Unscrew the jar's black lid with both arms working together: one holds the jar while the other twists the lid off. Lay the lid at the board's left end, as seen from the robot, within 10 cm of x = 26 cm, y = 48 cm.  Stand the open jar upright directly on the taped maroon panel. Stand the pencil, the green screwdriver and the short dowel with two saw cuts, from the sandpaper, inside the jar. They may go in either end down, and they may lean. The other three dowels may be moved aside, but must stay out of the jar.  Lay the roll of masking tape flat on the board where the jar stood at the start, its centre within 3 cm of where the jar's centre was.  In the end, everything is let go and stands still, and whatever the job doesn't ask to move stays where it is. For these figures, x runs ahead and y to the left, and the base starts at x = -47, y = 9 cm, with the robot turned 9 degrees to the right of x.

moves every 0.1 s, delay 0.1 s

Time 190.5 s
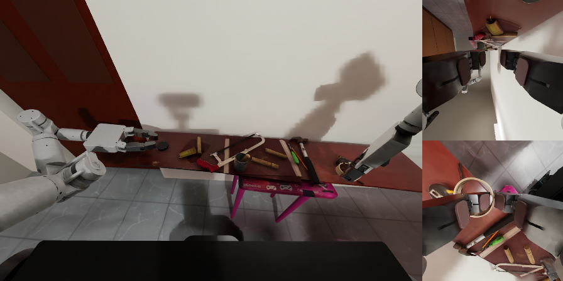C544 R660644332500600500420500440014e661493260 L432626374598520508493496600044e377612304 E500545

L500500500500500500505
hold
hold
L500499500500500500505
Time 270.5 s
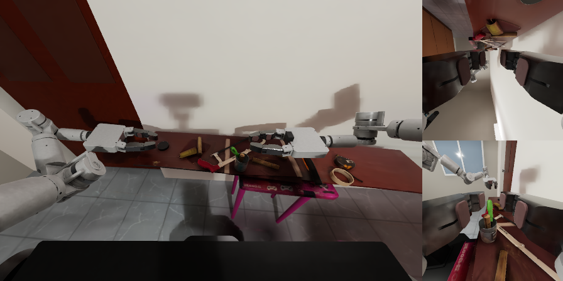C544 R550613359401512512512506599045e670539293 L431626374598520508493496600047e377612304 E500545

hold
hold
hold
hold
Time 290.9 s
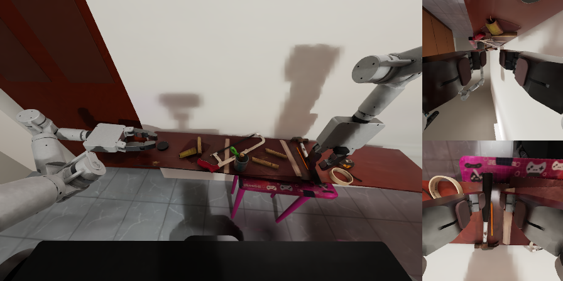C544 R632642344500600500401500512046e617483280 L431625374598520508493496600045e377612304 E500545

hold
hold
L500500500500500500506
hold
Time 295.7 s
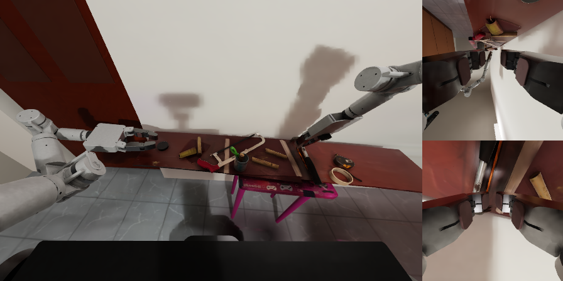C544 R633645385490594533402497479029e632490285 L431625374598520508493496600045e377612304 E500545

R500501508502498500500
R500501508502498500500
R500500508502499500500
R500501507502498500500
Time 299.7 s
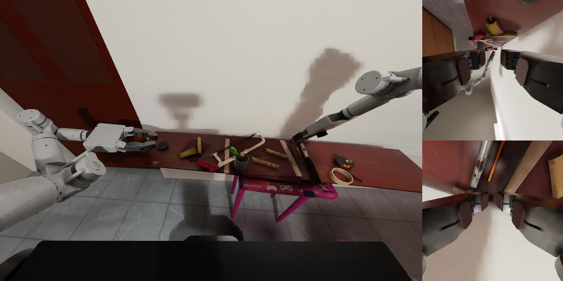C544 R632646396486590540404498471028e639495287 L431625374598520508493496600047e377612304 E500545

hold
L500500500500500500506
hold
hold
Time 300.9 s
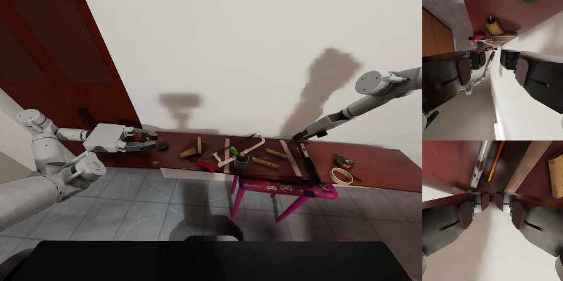C544 R632646396486590540404498471030e639495287 L431625374598520508493496600047e377612304 E500545

hold
L500500500500500500505
hold
hold
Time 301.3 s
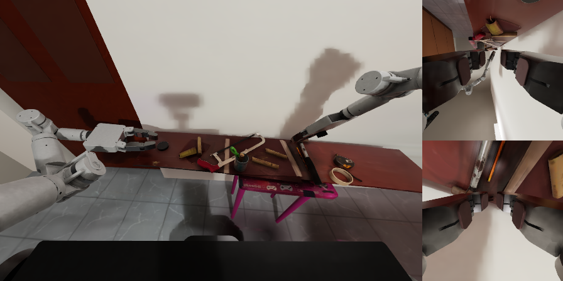C544 R632646396486590540404498471028e639495287 L431625374598520508493496600045e377612304 E500545

hold
hold
hold
R501500500500500500505
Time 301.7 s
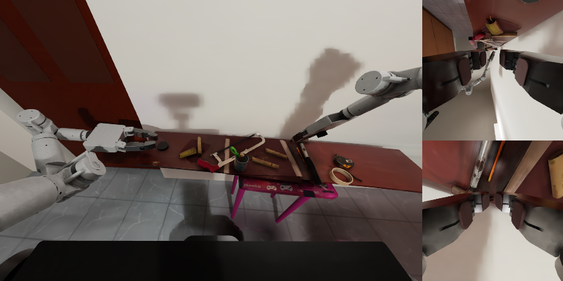C544 R632646396486590540404498471025e639495287 L431625374598520508493496600043e377612304 E500545

hold
hold
hold
hold
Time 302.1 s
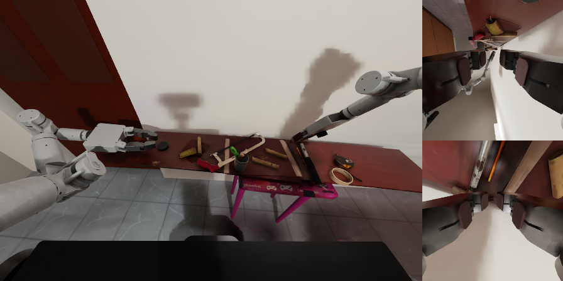C544 R633646396486590540404498471029e639495287 L431625374598520508493496600046e377612304 E500545

hold
hold
L500500500500500500505
hold
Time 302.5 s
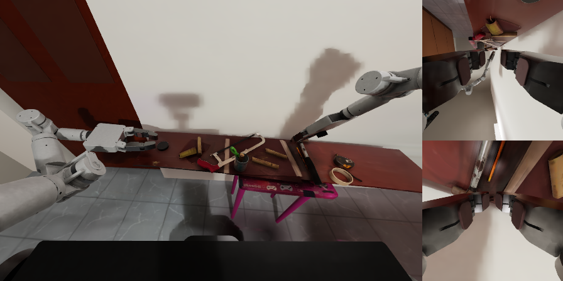C544 R633646396486590540404498471028e639495287 L431625374598520508493496600046e377612304 E500545

hold
L500500500500500500505
hold
hold
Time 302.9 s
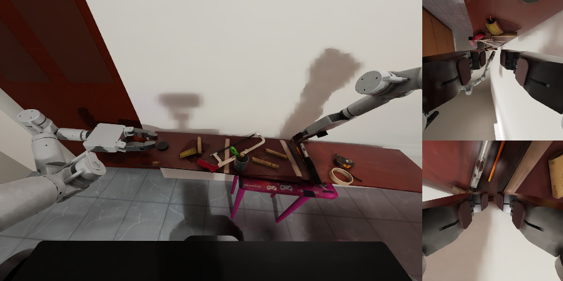C544 R633646396486590540404498471029e639495287 L431625374598520508493496600043e377612304 E500545

L500500500500500500506
hold
hold
L500500500500500500505
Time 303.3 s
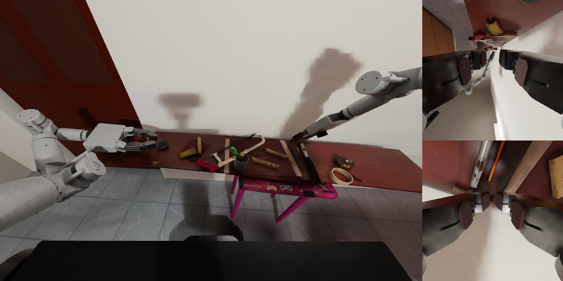C544 R633646395486590540404498471028e639495287 L431625374598520508493496600044e377612304 E500545

hold
hold
hold
hold
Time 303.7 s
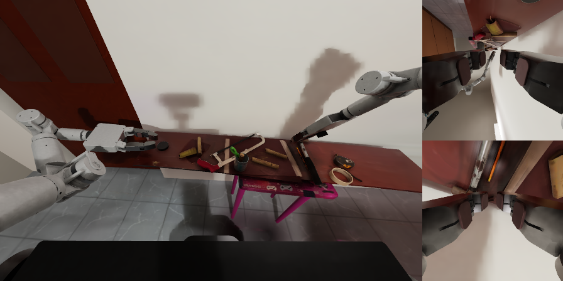C544 R633646395486590540404498471029e639495287 L431625374598520508493496600047e377612304 E500545

hold
hold
hold
hold
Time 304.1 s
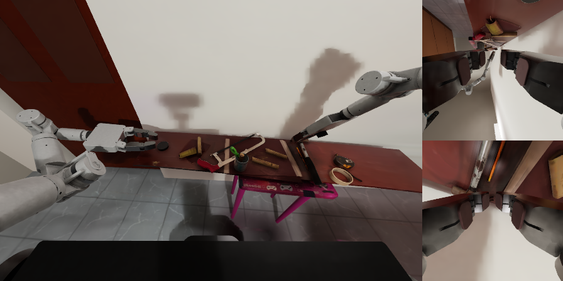C544 R633646395486590540404498471028e639495287 L431625374598520508493496600045e377612304 E500545

hold
hold
hold
hold
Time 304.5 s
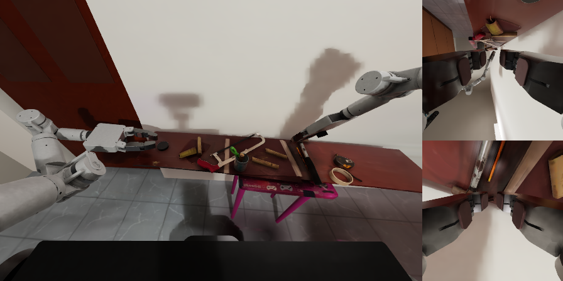C544 R633646395486590540404498471029e639495287 L431625374598520508493496600043e377612304 E500545

R499506501500500500484 L500500500500500500505
R499512501500500500483
R500512500
R500512500499500500506 L500500500500500500505
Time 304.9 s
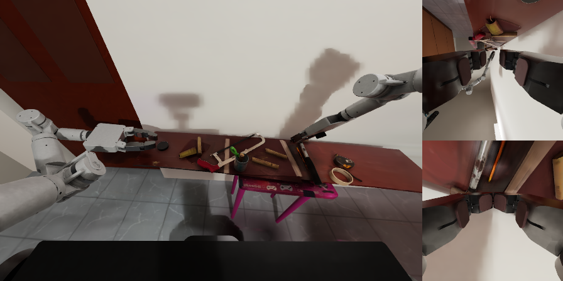C544 R633649396486590540404498471009e639496288 L431625374598520508493496600045e377612304 E500545

R499513501
R500511501
R500511499 L500500500500500500506
R500513499
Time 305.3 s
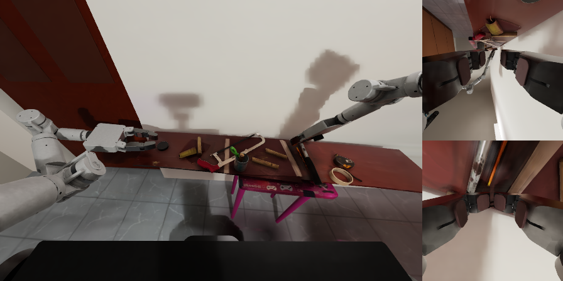C544 R632654396486591540404498471008e639499291 L431625374598520508493496600047e377612304 E500545

R500509499500500500506
R500505499 L500500500500500500506
R500503499
R500502496498506499500
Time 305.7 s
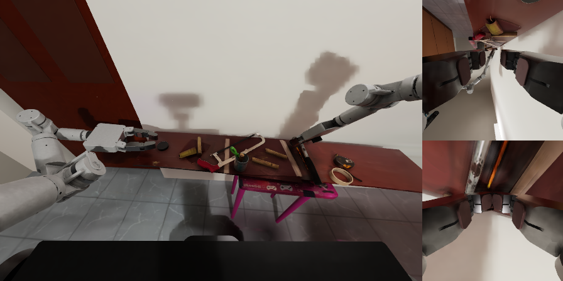C544 R632657396486591540404498471012e638500292 L431625374598520508493496600045e377612304 E500545

R500501494495511498500 L500500500500500500505
R500500492494512498500
R500500492495513498500
R500501490495513498500
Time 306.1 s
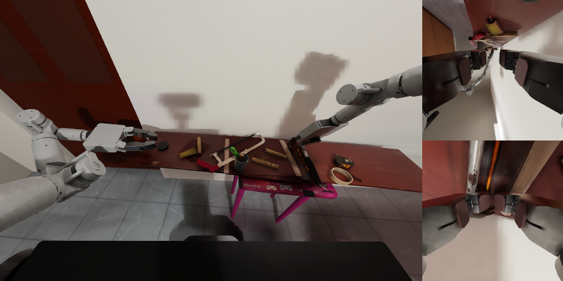C544 R632657394493593536401498486011e628498295 L431625374598520508493496600044e377612304 E500545

R500500489494512499500
R500500487494512500500
R500500487495512500500
R500501491497507499500
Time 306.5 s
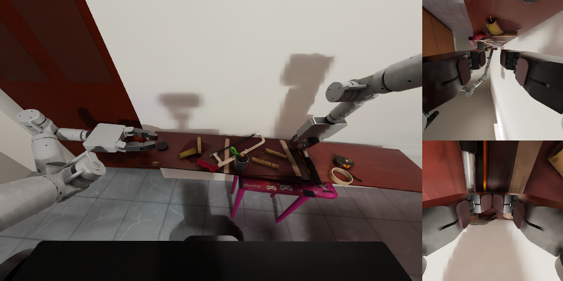C544 R632657388500596528400498506011e617497297 L431625374598520508493496600047e377612304 E500545

R499500491
R499500487
R499500485
R499499488
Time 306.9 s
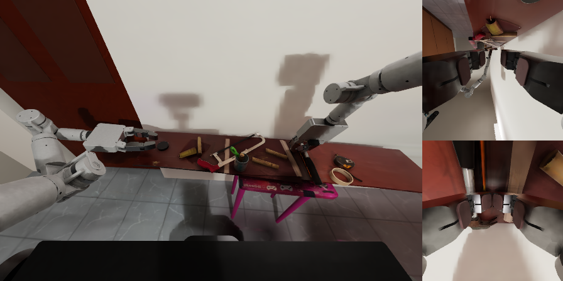C544 R632658384501596526401499510011e613495296 L431625374598520508493496600046e377612304 E500545

R498499488
R498500487
R498500486
R499500487
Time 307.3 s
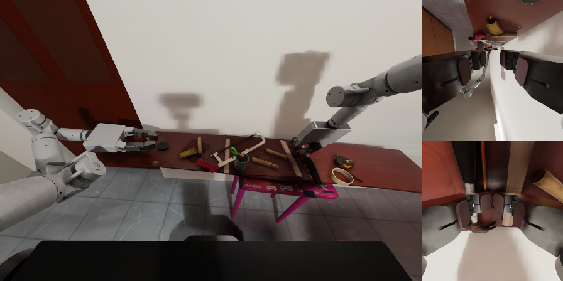C544 R631658378501596526401499510011e612492294 L431625374598520508493496600043e377612304 E500545

R499500487 L500500500500500500505
R499499486
R498499486
R498500488 L500500500500500500505
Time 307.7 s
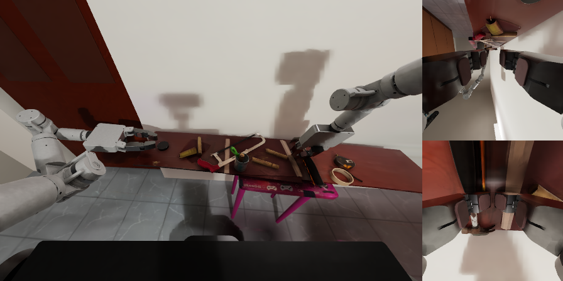C544 R631658373502596526400499510011e611490291 L431625374598520508493496600045e377612304 E500545

R498500488
R498500487
R498499486 L500500500500500500505
R499500487
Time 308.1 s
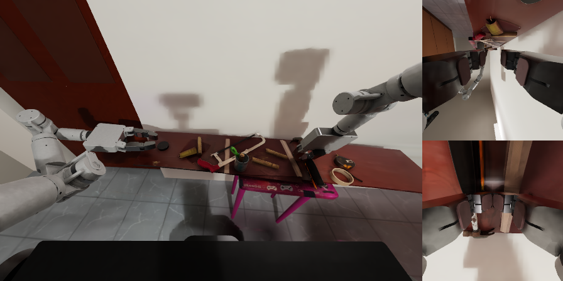C544 R630658368502596527401499510012e610488288 L431625374598520508493496600047e377612304 E500545

R499494495
R499488501 L500500500500500500506
R499487503
R499487502
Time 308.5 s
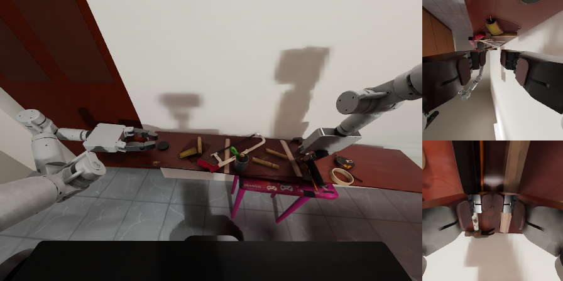C544 R630655365502597526400499510012e610486285 L431625374598520508493496600044e377612304 E500545

R500486501 L500500500500500500505
R500485501
R500485501
R500485501 L500500500500500500505
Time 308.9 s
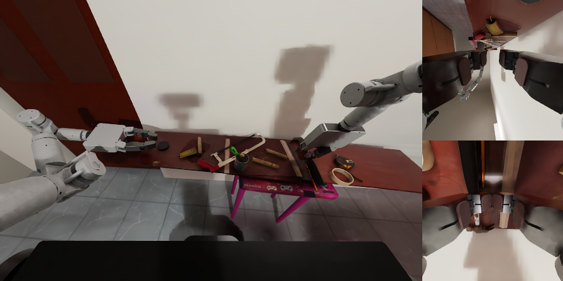C544 R630649365502597526400499510012e610483282 L431625374598520508493496600044e377612304 E500545

R500489501
R500495501500500500518
R499499500500500500522
R500500500500501500506
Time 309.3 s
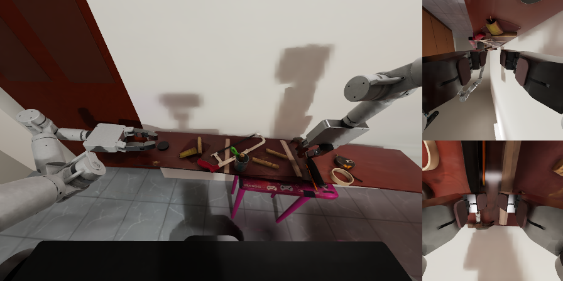C544 R630646366502597526401499510028e610482280 L431625374598520508493496600047e377612304 E500545

hold
hold
hold
hold
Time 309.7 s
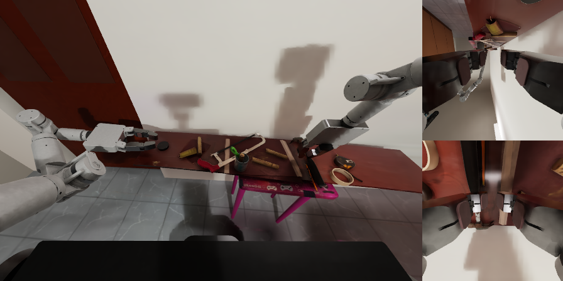C544 R629646366502597526401499511028e610482280 L431625374598520508493496600045e377612304 E500545

R500500500500500500505
hold
hold
hold
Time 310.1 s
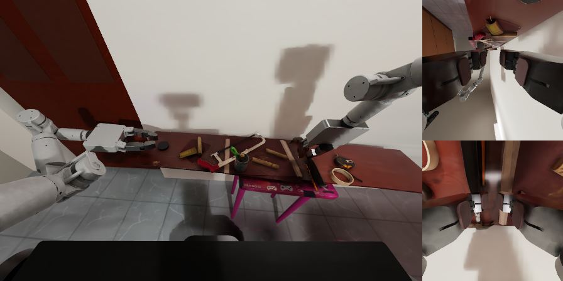C544 R629646366502597526401499511030e610482280 L431625374598520508493496600043e377612304 E500545

hold
hold
hold
L500500500500500500505
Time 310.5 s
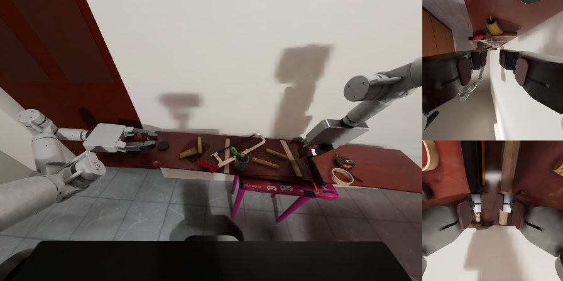C544 R629646366502597526401499511028e610482280 L431625374598520508493496600045e377612304 E500545

hold
hold
L500500500500500500506
hold
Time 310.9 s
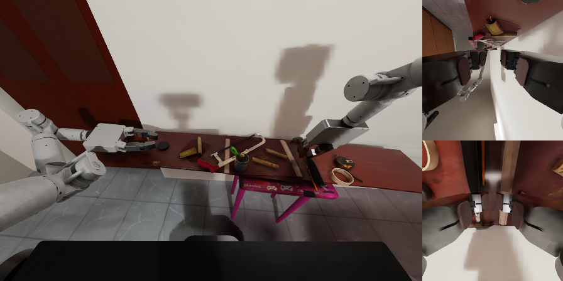C544 R629646366502597526401499511029e610482280 L431625374598520508493496600047e377612304 E500545

hold
L500499500500500500506
hold
hold
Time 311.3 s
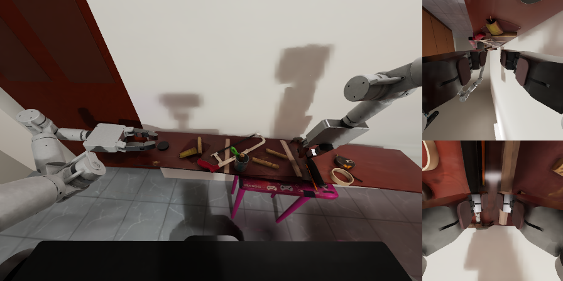C544 R629646366502597526401499511028e610482280 L431625374598520508493496600044e377612304 E500545

L500500500500500500505
hold
hold
hold
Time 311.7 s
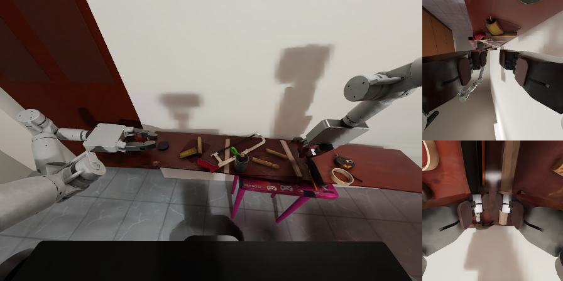C544 R629646366502597526401499511028e610482280 L431625374598520508493496600044e377612304 E500545

hold
hold
hold
hold
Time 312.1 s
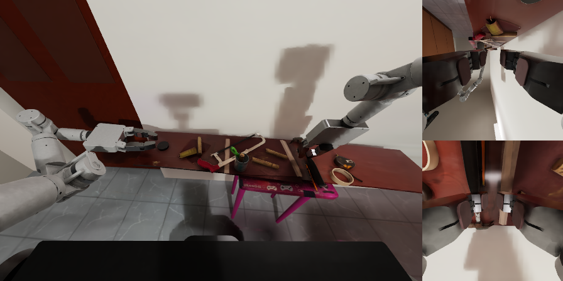C544 R629646366502597526401499511030e610482280 L431625374598520508493496600047e377612304 E500545

hold
hold
hold
hold
